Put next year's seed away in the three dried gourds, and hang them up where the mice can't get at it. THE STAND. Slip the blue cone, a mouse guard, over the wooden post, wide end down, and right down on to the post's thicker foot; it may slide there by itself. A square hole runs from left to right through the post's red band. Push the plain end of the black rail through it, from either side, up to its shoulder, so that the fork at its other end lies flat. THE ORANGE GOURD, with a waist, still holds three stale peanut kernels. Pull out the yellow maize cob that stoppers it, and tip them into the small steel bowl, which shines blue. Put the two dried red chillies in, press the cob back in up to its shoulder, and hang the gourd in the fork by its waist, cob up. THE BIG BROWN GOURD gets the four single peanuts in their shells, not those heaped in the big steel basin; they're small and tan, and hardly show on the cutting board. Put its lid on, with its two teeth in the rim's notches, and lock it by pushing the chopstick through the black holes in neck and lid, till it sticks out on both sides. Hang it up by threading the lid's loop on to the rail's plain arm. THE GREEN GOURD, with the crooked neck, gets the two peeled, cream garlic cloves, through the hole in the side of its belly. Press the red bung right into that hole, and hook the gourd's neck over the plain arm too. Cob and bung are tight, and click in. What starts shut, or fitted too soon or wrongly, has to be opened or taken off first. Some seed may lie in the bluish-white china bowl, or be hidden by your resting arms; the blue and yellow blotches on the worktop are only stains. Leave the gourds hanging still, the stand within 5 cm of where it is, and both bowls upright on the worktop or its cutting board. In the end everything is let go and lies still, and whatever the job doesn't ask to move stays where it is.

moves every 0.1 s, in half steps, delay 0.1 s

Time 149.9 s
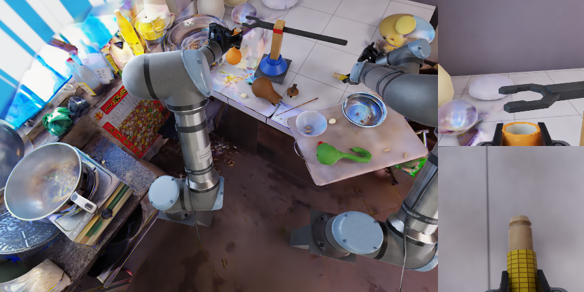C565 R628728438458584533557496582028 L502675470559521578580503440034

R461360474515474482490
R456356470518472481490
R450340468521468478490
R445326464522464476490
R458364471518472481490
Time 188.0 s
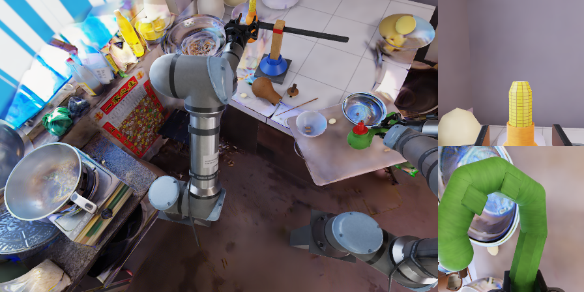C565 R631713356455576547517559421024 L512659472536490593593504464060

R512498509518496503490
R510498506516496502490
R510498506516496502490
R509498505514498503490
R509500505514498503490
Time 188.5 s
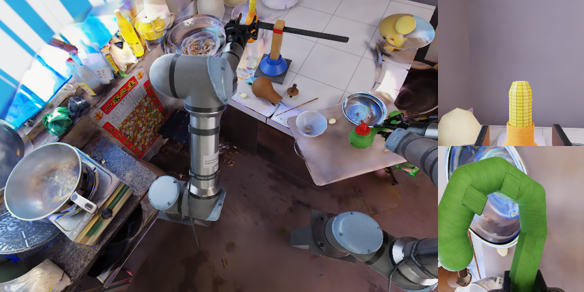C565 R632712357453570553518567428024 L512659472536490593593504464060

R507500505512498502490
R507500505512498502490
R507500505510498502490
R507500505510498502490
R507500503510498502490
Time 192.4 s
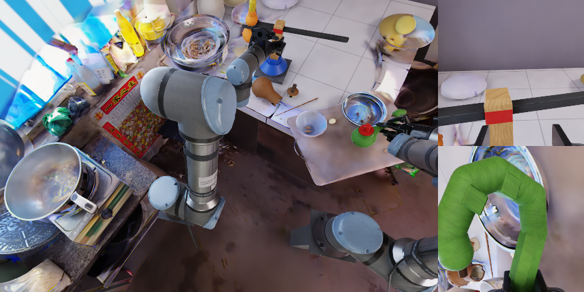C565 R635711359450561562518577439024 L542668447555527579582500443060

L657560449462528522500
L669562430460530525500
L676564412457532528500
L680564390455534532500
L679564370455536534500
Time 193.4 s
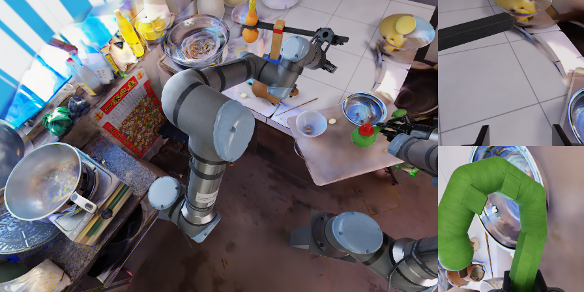C565 R635711359450561562518577439024 L594686413558574534558491419060

L604530281460538542500
L585522280464538542500
L568514282467536541500
L551508290470534540500
L536502302473532537500
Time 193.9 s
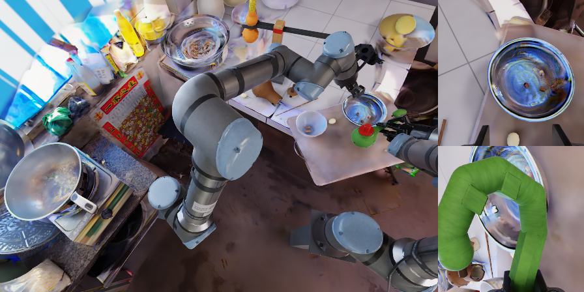C565 R635711359450561562518577439024 L607689384546588510546486412060

L523498318476528534500
L514496338478524530500
L506494363482520525500
L502496389486516520500
L501496421490512515500
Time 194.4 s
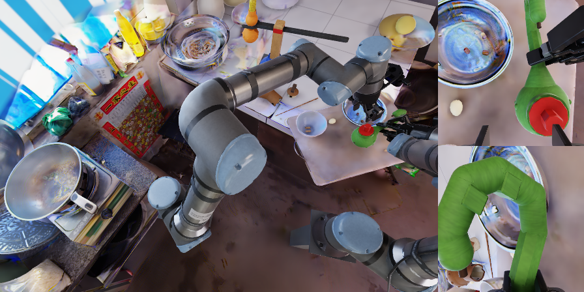C565 R635711359450561562518577439024 L611689355530595492535482408060

L500498451494508510500
L500500472496504505500
L499502485
L500502494
hold
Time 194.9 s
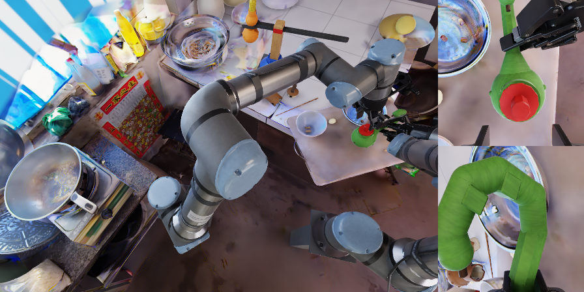C565 R635711359450561562518577439024 L610688349526596489533481408060

hold
hold
L508510501501500503484
L516518502504502501484
L525526503506502502484
L530530505506500502490
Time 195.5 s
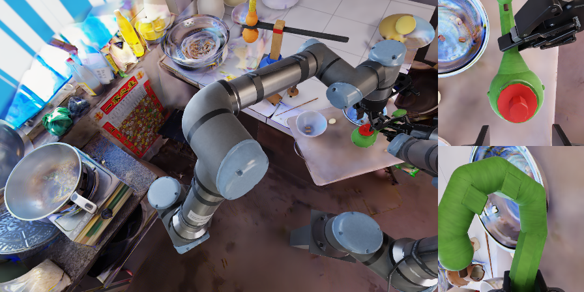C565 R635711359450561562518577439024 L611690349525596489532481407045

L528536505
L526540504
L520536504
L514532501
L510526502
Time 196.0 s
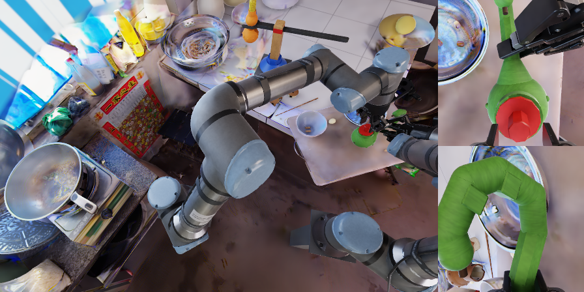C565 R635711359450561562518577439024 L615695349524597491533483407044

L508518501
L504514501
L504508501
L501504503
L501502503502500501460
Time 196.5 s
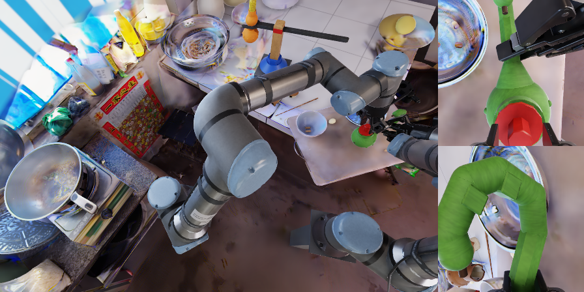C565 R635711359450561562518577439024 L616697349524597491533483407044

L501502503502500501460
L501500503500500500460
hold
L502498501500500500473
L500498500500500500479
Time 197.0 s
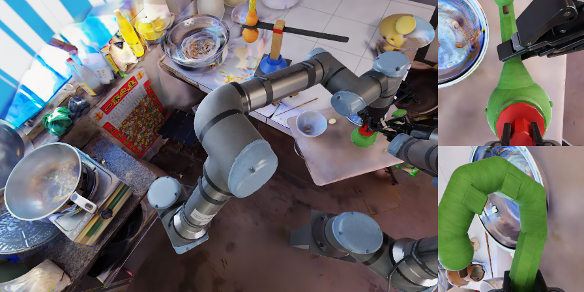C565 R635711359450561562518577439024 L616698349524597491533483407021

L495480502500500500480
L490460503500500500480
L478436502501500503490
L467412502502502505490
L436392492507502516490
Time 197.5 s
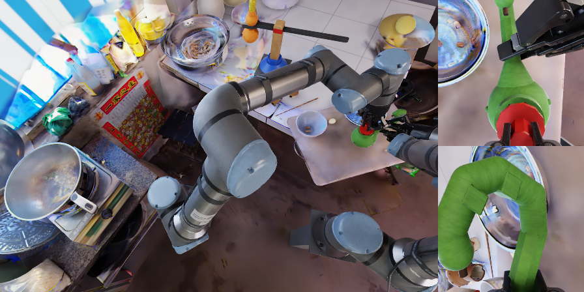C565 R635711359450561562518577439024 L615694349523597491533483407021

L410378482511502526490
L417394481512502524490
L430416481509502521490
L454446486508502514490
L473468492503500508490
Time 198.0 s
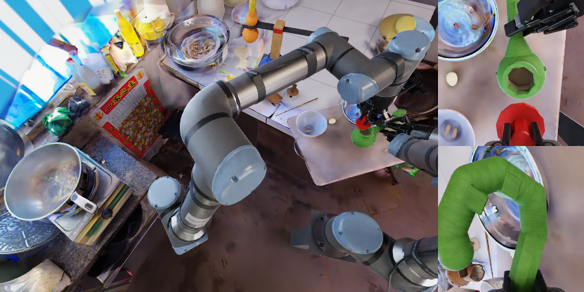C565 R635711359450561562518577439024 L605680348513599495533491406021

L485482494
L493490497
L496492499
L496494499
L498494499
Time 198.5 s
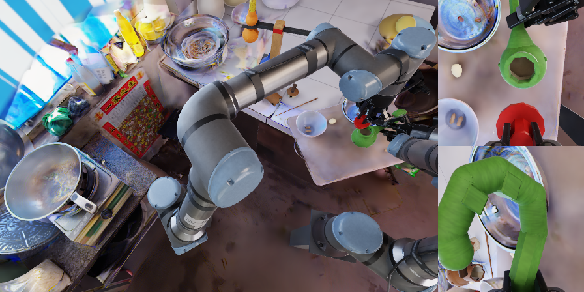C565 R635711359450561562518577439024 L603677347511599496534493406021

L498496499
hold
hold
hold
L498526499
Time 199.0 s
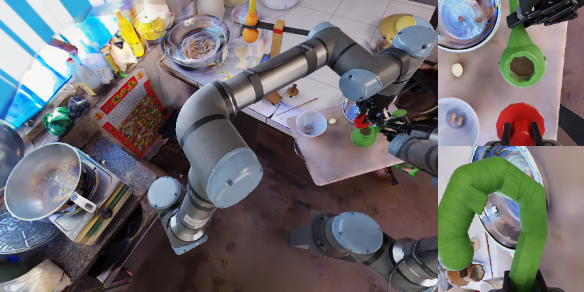C565 R635711359450561562518577439024 L602676347511599497534493406021

L487584499503502503490
L469662497503502508490
L442734488506502511490
L447704488505502510490
L425730477506500513490
L413718470504500512490
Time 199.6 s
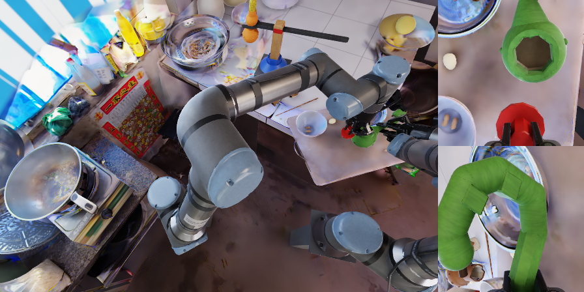C565 R635711359450561562518577439024 L596701346507600499533497406021

L417690470505500510490
L436638477503500508490
L457588483
L476548491
L487526495
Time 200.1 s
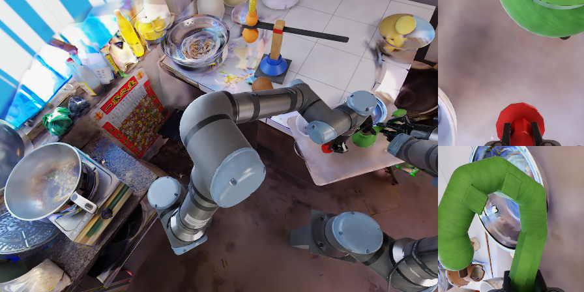C565 R635711359450561562518577439024 L587722343503600501533500406021

L494516498
L496510499
L498508499
hold
hold
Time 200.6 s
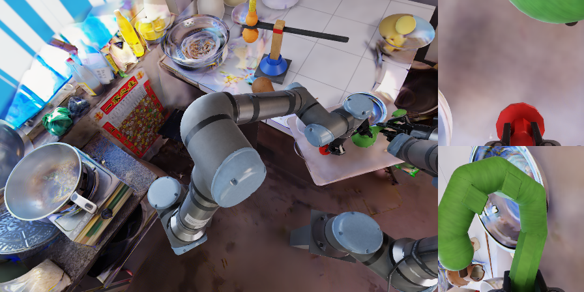C565 R635711359450561562518577439024 L586725342502600501533500406021

hold
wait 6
L500510500
L500522500
L500534500
L500540500
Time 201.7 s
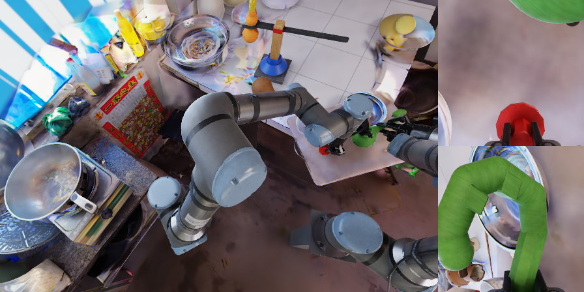C565 R635711359450561562518577439024 L586726342502600501533500406021

L500532500
L500522500
L500514500500500500524
L498508499500500500524
L498504499500500500524
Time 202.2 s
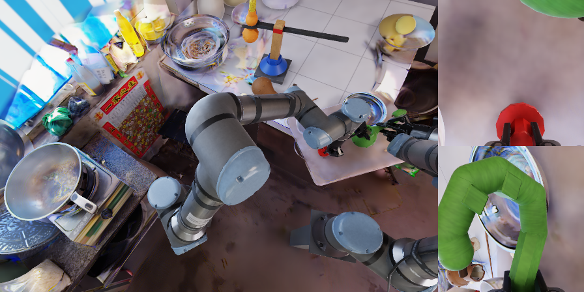C565 R635711359450561562518577439024 L586730342502600501533500406021

L498502499500500500524
L503454508500498500514
L507408516500494500500
L521374547499482502500
L533352575500472500500
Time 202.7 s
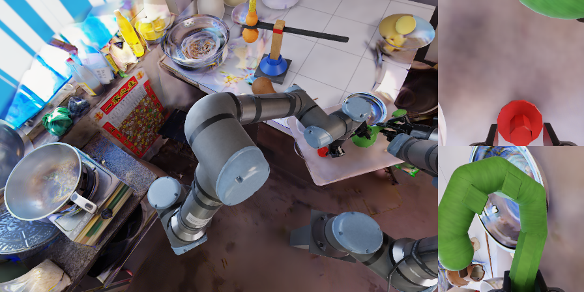C565 R635711359450561562518577439024 L586727343502600501534500406045

L539356592500466500500
L541364599500462500500
L534388584500468500500
L527414568500474500500
L517444545500482500500
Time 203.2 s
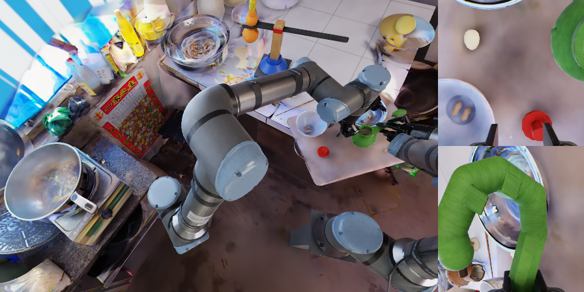C565 R635711359450561562518577439024 L592706356502600501550500413045

L510464530500490500500
L504480517
L503488510
L500492504
L500494504
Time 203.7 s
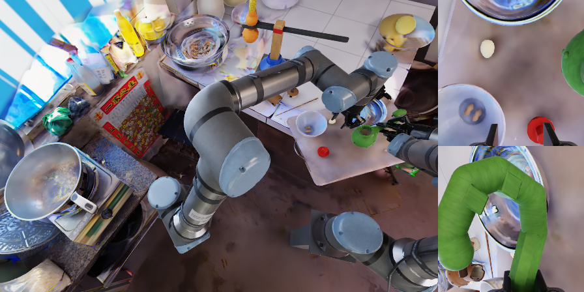C565 R635711359450561562518577439024 L594702359502600501553500416045

L499496502
hold
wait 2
L514532525
L542608581500498500500
L562686633
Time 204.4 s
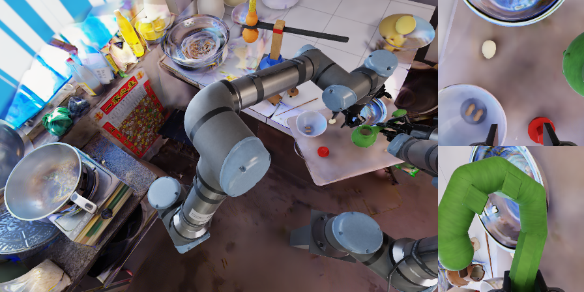C565 R635711359450561562518577439024 L595703361502600501554500416045

L555672622
L547670617
L529618580
L517576550
L509544527
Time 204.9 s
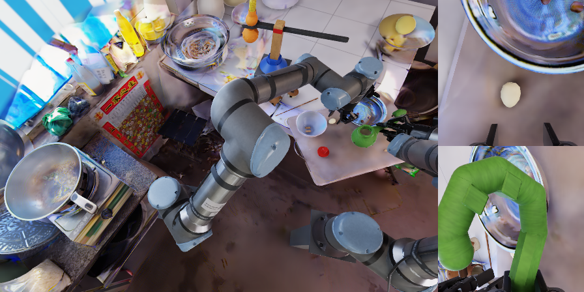C565 R635711359450561562518577439024 L601725377502600501555500416045

L506522513
L502512505
L501506503
hold
hold
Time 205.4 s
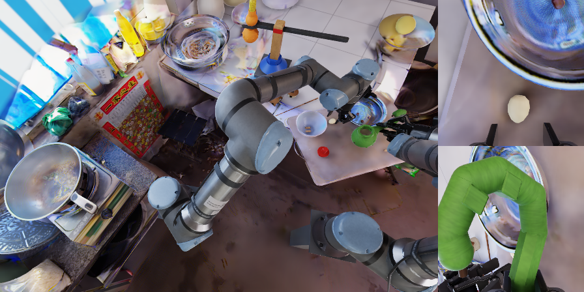C565 R635711359450561562518577439024 L602730380502600501555500416045

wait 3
L506510502500508500500
L510518506500518500500
L517528511500528500500
L516534513500526500500
L513540510500522500500
L510540508500516500500
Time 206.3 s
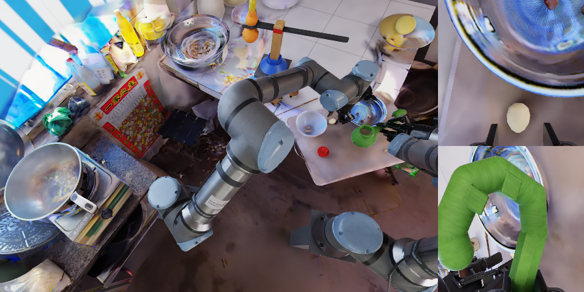C565 R635711359450561562518577439024 L604733381502600501547500412045

L506536507500510500500
L505530504
L503522503
L502514501
L502508501
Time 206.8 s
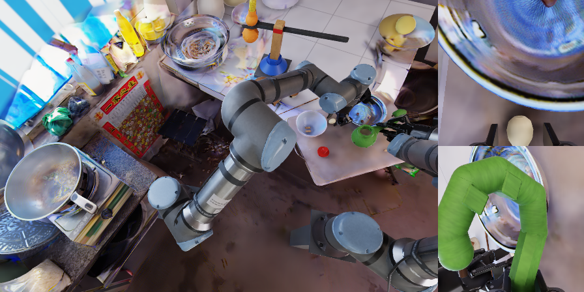C565 R635711359450561562518577439024 L605738381502600500542500409045

L500504500
hold
hold
L500500500500500500460
L500500500500500500460
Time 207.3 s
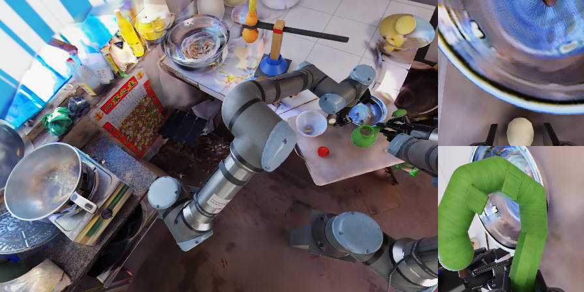C565 R635711359450561562518577439024 L605738381502600500542500409045

L500500500500500500460
hold
L500500500500500500472
L500500500500500500481
L503452493498498499481
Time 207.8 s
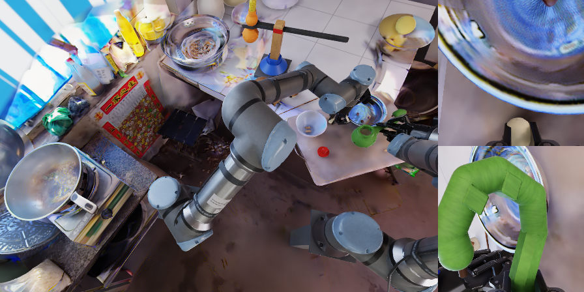C565 R635711359450561562518577439024 L605738381502600500542500409019

L506406485496496499481
L513364466493490495490
L521332450493486491490
L520364454493488491490
L522360444491484490490
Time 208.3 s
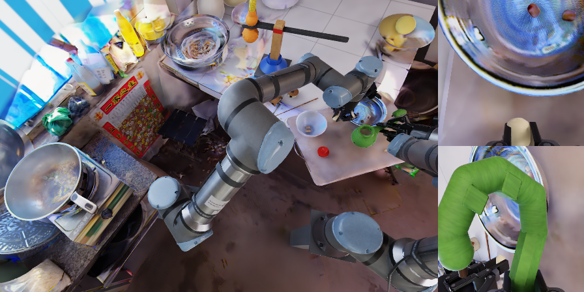C565 R635711359450561562518577439024 L606726378503600498544497410019

L524354438489482489490
L521374446491484490490
L517394455492488493490
L512428470496492494490
L507454481
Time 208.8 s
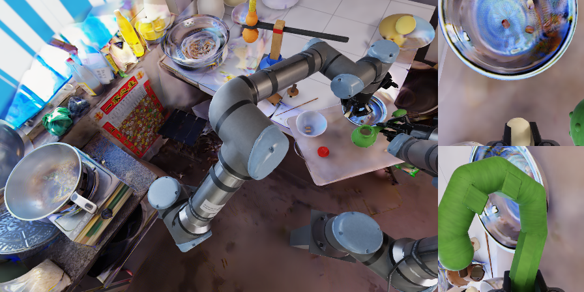C565 R635711359450561562518577439024 L609707371508599494551490415019

L504472489
L503484493
L501488496
L501492498
L501494498
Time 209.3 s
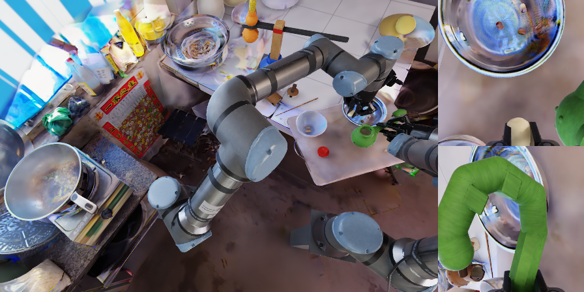C565 R635711359450561562518577439024 L610703369509599493552489415019

hold
hold
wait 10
L518490460497496497490
L546464383490486492490
L558452340487480489490
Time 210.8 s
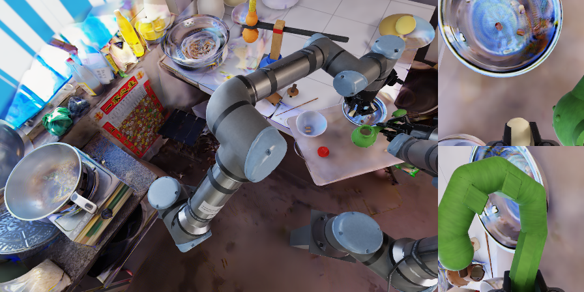C565 R635711359450561562518577439024 L611702366510599493553488416019

L551452357489482489490
L534462395492488493490
L519476439495492496490
L508486469
L504490484
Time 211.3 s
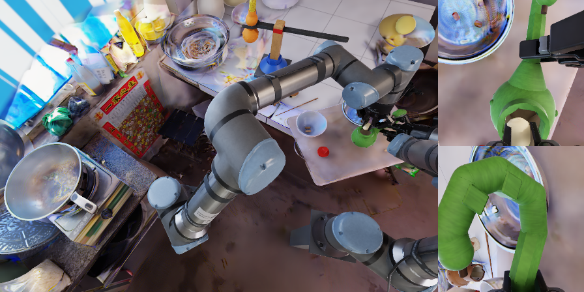C565 R635711359450561562518577439024 L617697350515598489558483420019

L501494492
L501494496
hold
hold
hold
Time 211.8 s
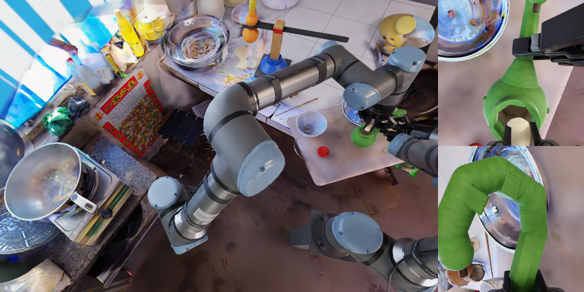C565 R635711359450561562518577439024 L617696348515598489559482421019

hold
L499512504501502498490
L500522504
L500528504
L499524504
L499518504
L499514502500500500516
L499510502500500500516
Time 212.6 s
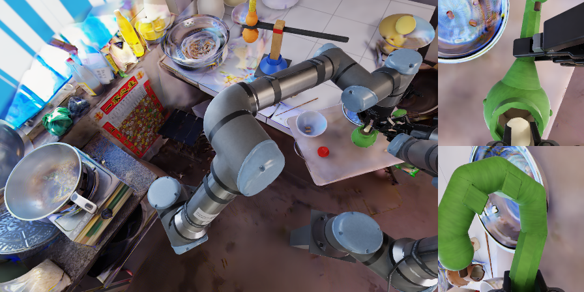C565 R635711359450561562518577439024 L617698349516598489558482421019

L499508502500500500516
L499506502500500500516
L499464502500500500519
L499422502500500500511
L500422500500500500512
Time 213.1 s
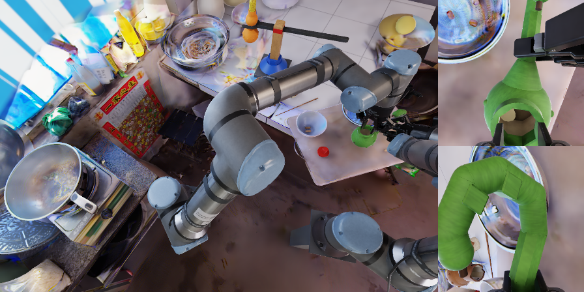C565 R635711359450561562518577439024 L617698349516598489558482421035

L500432500500500500511
L500454500
L498474499
L500484500
L500488500
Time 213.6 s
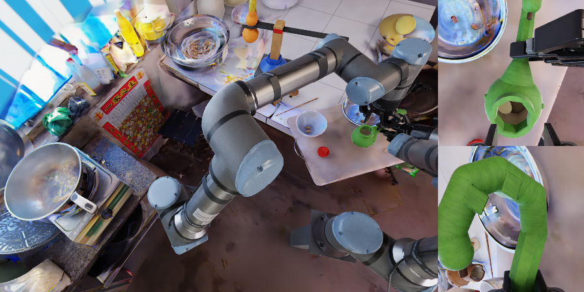C565 R635711359450561562518577439024 L617690349516598489558482421046

L500492500
L500494500
hold
hold
hold
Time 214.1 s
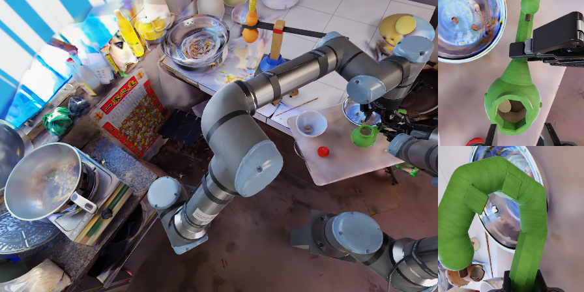C565 R635711359450561562518577439024 L617689349516598489558482421046

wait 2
L493506508
L474514535503504499500
L441528574504508500500
L401542618508512501500
L354558656512516502500
L309574683514520503500
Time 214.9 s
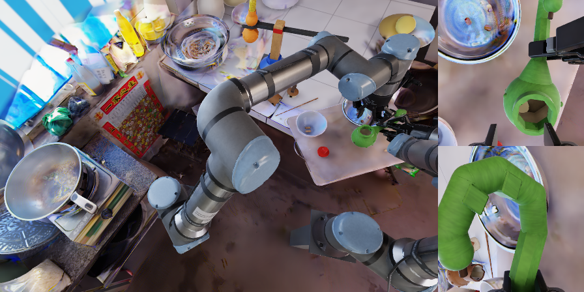C565 R635711359450561562518577439024 L609692359516598491555483418046

L338562647512516502500
L307570650513520505500
L276578647513522505500
L314564614510518506500
L281574612510522506500
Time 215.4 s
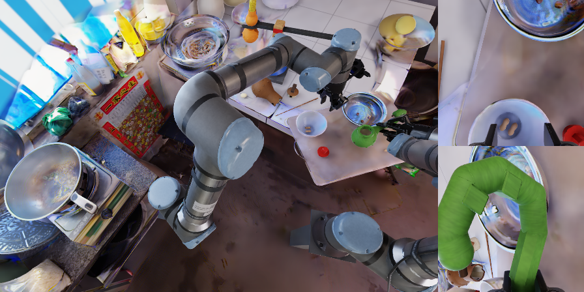C565 R635711359450561562518577439024 L580703383513599496547490412046

L257580601510524508500
L303564576508518507500
L282570565508520507500
L273572549507522509500
L263576535507522509500
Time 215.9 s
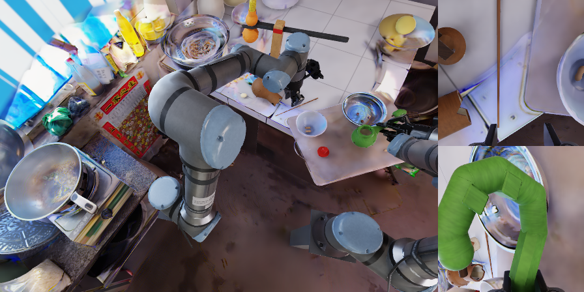C565 R635711359450561562518577439024 L551712395510600499538495408046

L271572521505522508500
L302564507505518508500
L353548499503514508500
L403532497502510505500
L444518495501506503500
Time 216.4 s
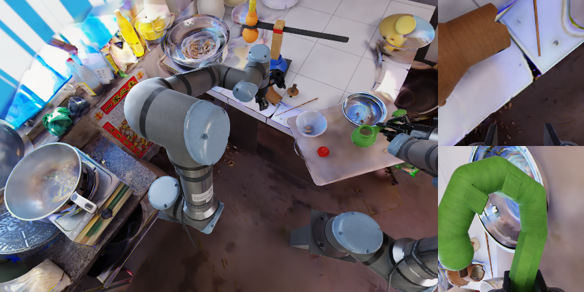C565 R635711359450561562518577439024 L518723398505600501528500404046

L471510497
L486504499
L494502500
hold
hold
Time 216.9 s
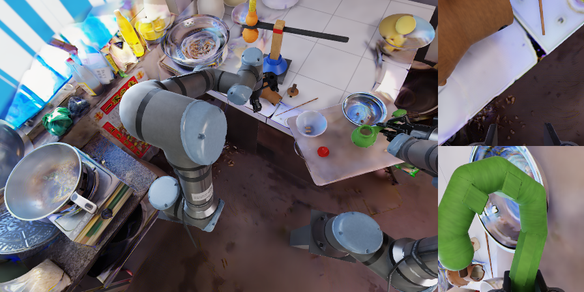C565 R635711359450561562518577439024 L515724398505600501527500404046

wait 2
L489510541499502502500
L453532626500510504500
L413556709501518509500
L419554687501516509500
L413556681501516509500
L436542621500510506500
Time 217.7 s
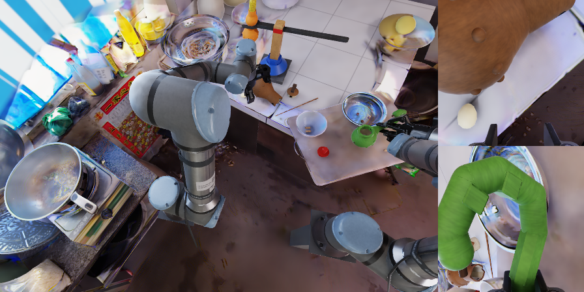C565 R635711359450561562518577439024 L508728417502600502521501402046

L458528576499506504500
L475516542
L488510519
L495506509
L499504504
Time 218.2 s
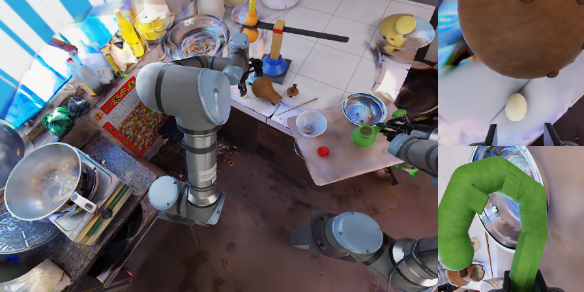C565 R635711359450561562518577439024 L501732429501600502518501402046

hold
hold
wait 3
L508508501500504500500
L514518503500508500500
L521526506501510498500
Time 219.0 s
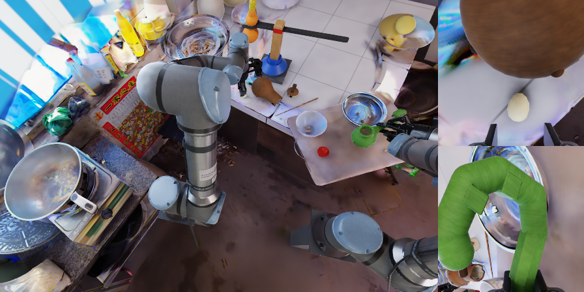C565 R635711359450561562518577439024 L501733429500600501517501402046

L521534506503510499500
L519540505503508499500
L514538503500506500500
L508534501
L504530500
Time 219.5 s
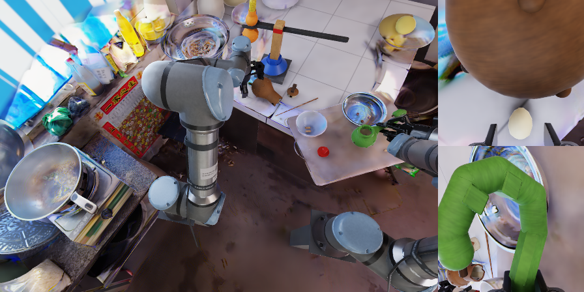C565 R635711359450561562518577439024 L504738430501600502513501401046

L504524501
L504518501
L502510501
L502506501
hold
